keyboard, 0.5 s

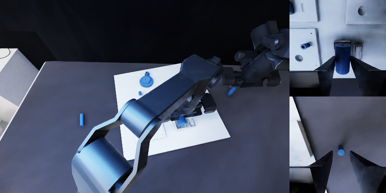R 337 473 334, 1 98 20, 100 0 -5, 35. L 106 483 213, -1 100 4, 98 0 20, 28. Camera 538, -3 85 53, 100 4 0

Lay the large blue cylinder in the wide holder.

R> d1 f7 L> a1 f2 w1 x9
